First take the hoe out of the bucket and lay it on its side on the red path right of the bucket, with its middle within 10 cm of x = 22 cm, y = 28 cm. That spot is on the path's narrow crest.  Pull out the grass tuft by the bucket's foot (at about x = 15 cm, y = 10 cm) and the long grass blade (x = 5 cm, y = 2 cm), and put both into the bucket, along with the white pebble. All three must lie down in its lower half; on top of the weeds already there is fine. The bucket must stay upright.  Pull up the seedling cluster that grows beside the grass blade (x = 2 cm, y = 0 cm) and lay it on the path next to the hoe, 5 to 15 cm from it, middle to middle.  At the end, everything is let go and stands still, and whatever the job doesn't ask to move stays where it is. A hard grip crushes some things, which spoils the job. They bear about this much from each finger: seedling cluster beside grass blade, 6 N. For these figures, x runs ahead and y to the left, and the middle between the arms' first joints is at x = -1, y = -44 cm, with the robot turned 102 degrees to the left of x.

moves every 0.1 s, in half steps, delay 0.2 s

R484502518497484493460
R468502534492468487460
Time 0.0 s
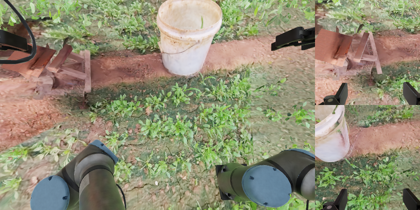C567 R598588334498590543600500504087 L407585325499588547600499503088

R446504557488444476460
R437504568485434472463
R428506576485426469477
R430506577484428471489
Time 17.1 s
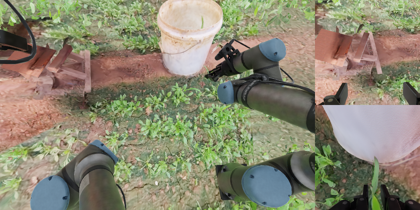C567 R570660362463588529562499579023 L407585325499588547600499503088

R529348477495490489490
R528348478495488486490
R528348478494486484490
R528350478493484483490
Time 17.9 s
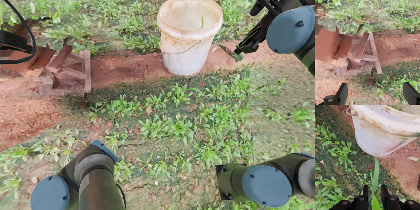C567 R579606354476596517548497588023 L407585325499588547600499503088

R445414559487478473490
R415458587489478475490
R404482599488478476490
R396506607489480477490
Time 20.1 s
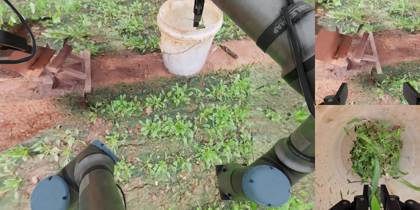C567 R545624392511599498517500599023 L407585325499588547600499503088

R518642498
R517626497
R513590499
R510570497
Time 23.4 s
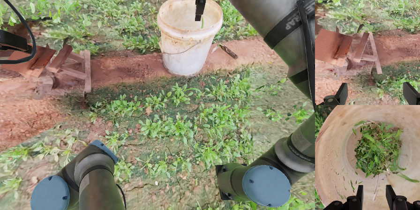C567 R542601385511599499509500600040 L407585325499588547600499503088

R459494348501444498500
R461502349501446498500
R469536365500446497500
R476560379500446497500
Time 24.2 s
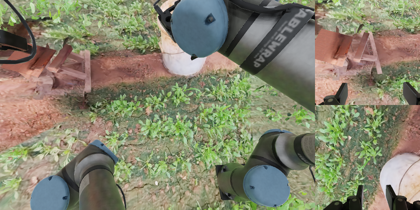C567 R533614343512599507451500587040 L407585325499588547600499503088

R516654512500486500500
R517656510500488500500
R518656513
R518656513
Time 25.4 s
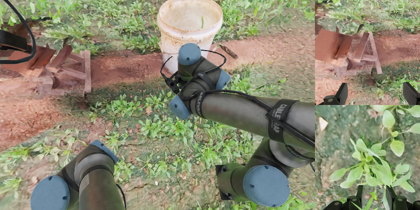C567 R540682347511599508442500581040 L407585325499588547600499503088

hold
hold
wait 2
R499500502501500498460
R499500502501500498460
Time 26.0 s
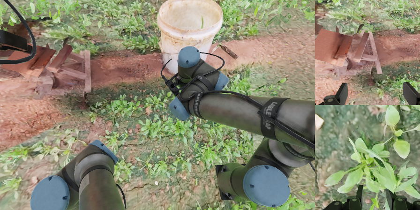C567 R541684347511599508442500581040 L407585325499588547600499503088

R497500500500500500460
R498502499497500500474
R498502499497500500473
R498502499500500500473
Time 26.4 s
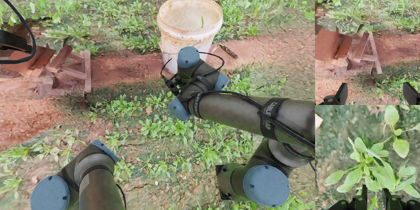C567 R541684347511599508442500581026 L407585325499588547600499503088

hold
hold
hold
hold
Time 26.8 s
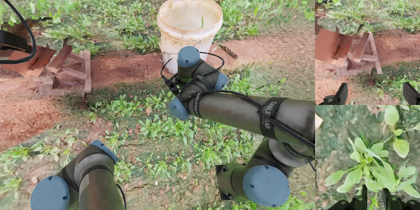C567 R541684347511599508442500581026 L407585325499588547600499503088

R498484499
R498468499
R498450499
R497442500500502500490
R494408498500506500490
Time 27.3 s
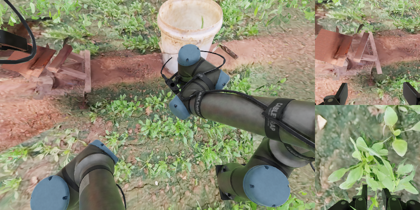C567 R541680347511599508442500581026 L407585325499588547600499503088

R491378496500508500490
R489350495502508501490
R491346496500508500490
R491340496500514500490
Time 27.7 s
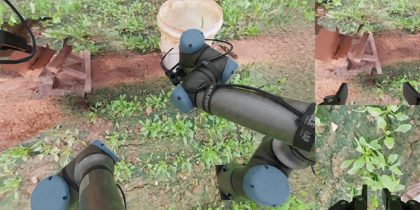C567 R540660346512599507445501584026 L407585325499588547600499503088

R491342496500518500490
R490342493500522503490
R492342494500524503490
R492340497499526502490
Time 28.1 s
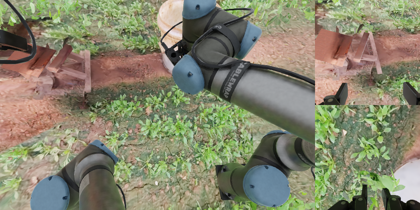C567 R538632345512599505454501589026 L407585325499588547600499503088

R493342500500526500490
R497352525499530502490
R501364550499534502490
R510402596499540502490
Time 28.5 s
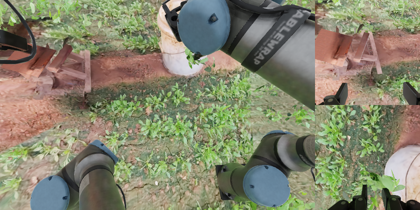C567 R537606345512599503467501594026 L407585325499588547600499503088

R513432623499542502490
R520476647497540500490
R521494653497538500490
R520512643498532499490
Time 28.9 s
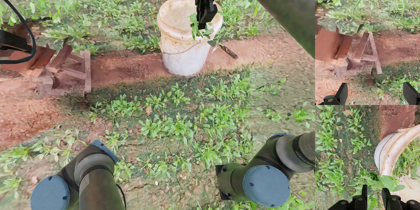C567 R538589362511599500491501600026 L407585325499588547600499503088

R518512629500530500490
R513510598500522500490
R513508578499518502490
R506504539500508500490
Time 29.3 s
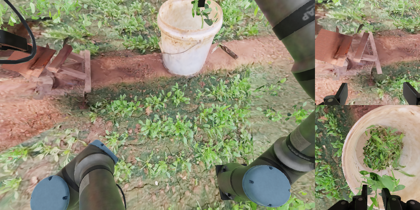C567 R542590387510599496511502599026 L407585325499588547600499503088

R504502518
hold
hold
hold
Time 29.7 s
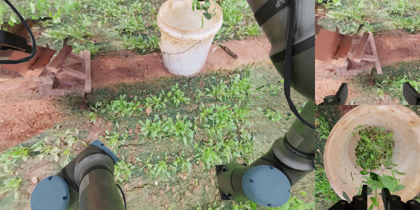C567 R543590394510599495516503599026 L407585325499588547600499503088

R503536500
R507572497
R512620494
R515638493
R519656491
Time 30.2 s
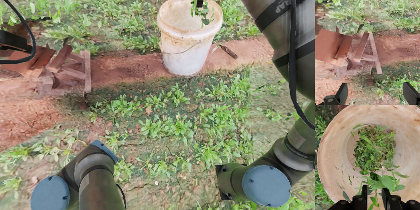C567 R543599394510599496516503599026 L407585325499588547600499503088

R519656491
R519656491
R517654493
R516636494
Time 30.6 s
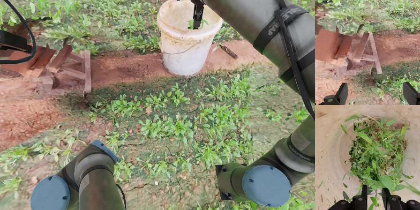C567 R546630392510599496516503599026 L407585325499588547600499503088

R516624494
R512590497
R510568497
R506540495
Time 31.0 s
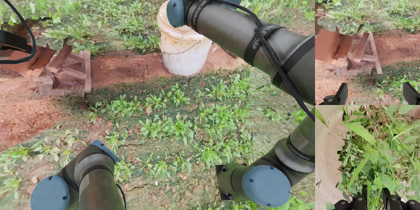C567 R549651392509600497516501599026 L407585325499588547600499503088

R505524494
R502510494497500500515
R502510494497500500515
R504508495497500500515
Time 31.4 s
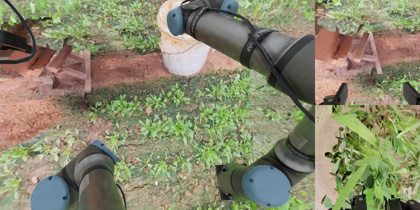C567 R549655392510599497516502599025 L407585325499588547600499503088

R502506497498500499511
R503504500
hold
hold
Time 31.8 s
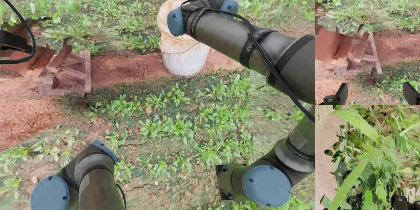C567 R549656391510599496516503599040 L407585325499588547600499503088

hold
hold
hold
hold
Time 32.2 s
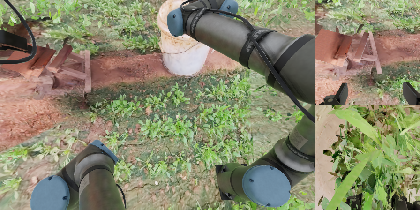C567 R549656391510599496516503599040 L407585325499588547600499503088

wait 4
R497464500
R493430503
R488378506
R484356506
R483338507
R484340506
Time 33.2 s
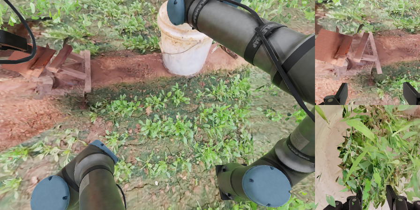C567 R548643392510599495516503599040 L407585325499588547600499503088

R481342496
R477344484
R469370448500482500517
R464392420503464500517
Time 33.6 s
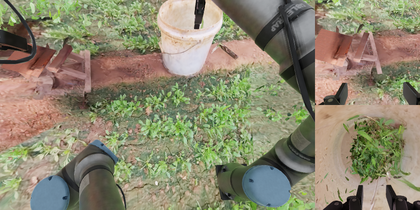C567 R545615392510599495516503599040 L407585325499588547600499503088

R459438379503442500517
R456464362503436500506
R455490350501432498500
R455494350503434500500
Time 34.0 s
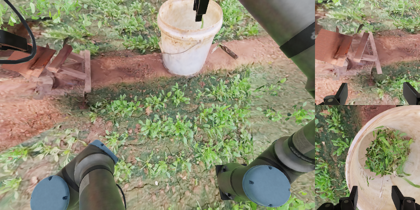C567 R539598377511599499492502600057 L407585325499588547600499503088

R459508352503432500500
R458518354503428500500
R468548381504434498500
R476574404503442500500
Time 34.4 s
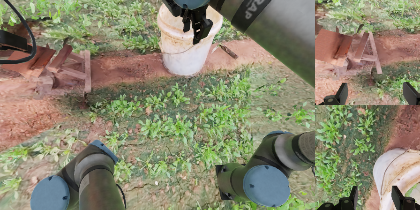C567 R530599347511599506446501584057 L407585325499588547600499503088

R491614447503458500500
R498636472500468500500
R507652500501476498500
R510652510500478500500
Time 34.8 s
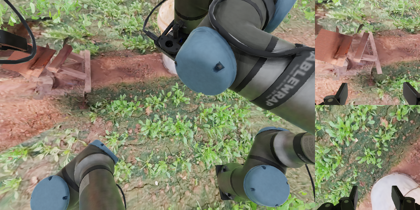C567 R527617334509599510424500564057 L407585325499588547600499503088

R513654517501480498500
R514656518500484500500
R513656517500492500500
R514656518
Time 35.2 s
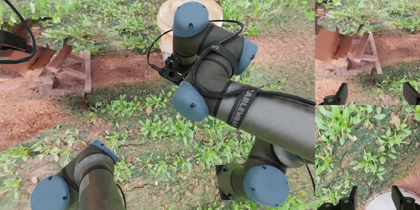C567 R528641336508599512417500555057 L407585325499588547600499503088

R511642515
R512632514
R509608511
R510594510
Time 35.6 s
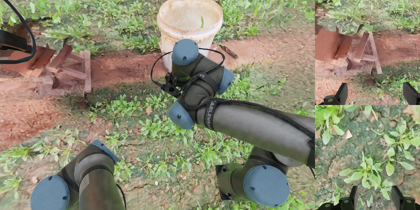C567 R530668340507599512415500553057 L407585325499588547600499503088

R507568507
R506558505
R503530502
R502514501
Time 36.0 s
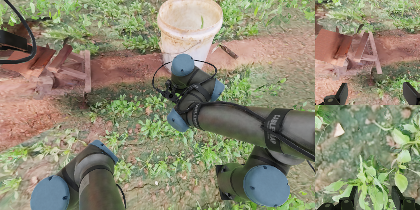C567 R532685342507599512415500553057 L407585325499588547600499503088

hold
hold
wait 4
R500500500500500500467
R500500500500500500467
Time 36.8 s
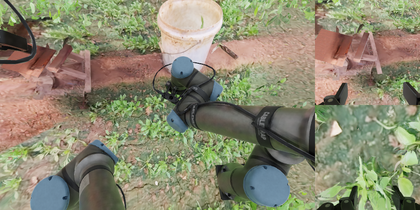C567 R532687342507599512415500553057 L407585325499588547600499503088

R500500500500500500467
R500500500500500500481
hold
hold
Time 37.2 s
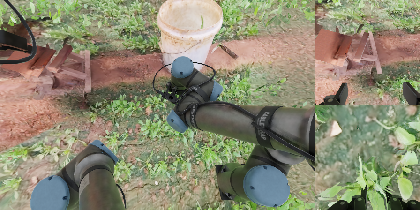C567 R532687342507599512415500553024 L407585325499588547600499503088

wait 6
R500496500
R500492500
R500488500
R501486498
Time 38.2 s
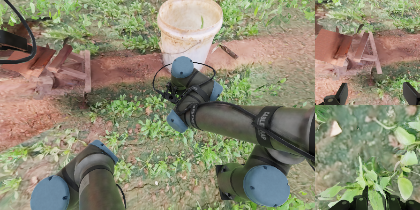C567 R532687342507599512415500553024 L407585325499588547600499503088

R501474498
R500464500
R500454500
R500454500
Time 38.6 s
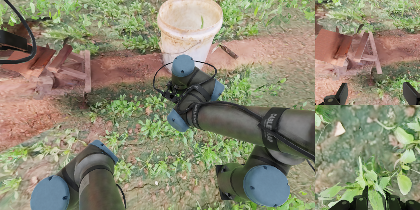C567 R532683341508599511415500553024 L407585325499588547600499503088

R500470500
R497486500
R500500500
hold
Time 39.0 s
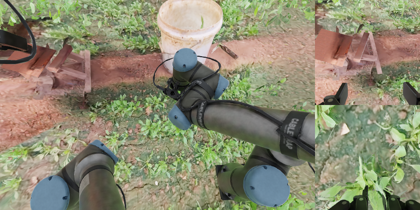C567 R533677341508599511415500553024 L407585325499588547600499503088

hold
hold
hold
hold
hold
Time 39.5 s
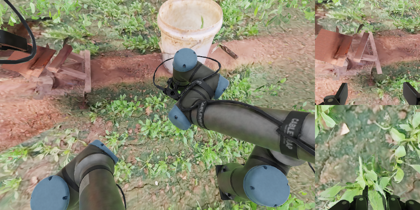C567 R533677341507599512415500553024 L407585325499588547600499503088

hold
R508464496
R516430492
R551398495499502502500
R582394500498504503500
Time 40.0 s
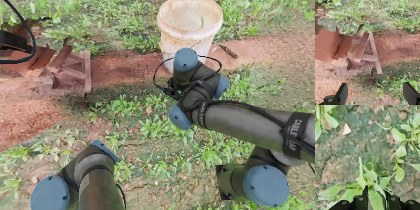C567 R534672340508599511415500553024 L407585325499588547600499503088

R623416507495508506500
R640444514494510508500
R654468519491512509500
R655472521491512509500
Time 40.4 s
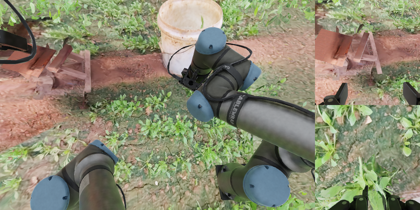C567 R549657341505599509417499556024 L407585325499588547600499503088

R651472533491512509500
R648470545493514510500
R636472571490516510500
R627476587488518513500
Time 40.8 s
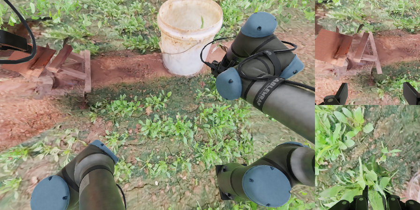C567 R581651347500600503422498563024 L407585325499588547600499503088

R606480613484524518500
R592484625482528522500
R568488642480530520500
R554490647482528519500
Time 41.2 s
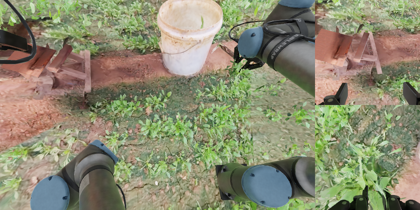C567 R599647362491600497431496572024 L407585325499588547600499503088

R542492651482528519500
R539494651483526520500
R533498635486524517500
R530502620487522515500
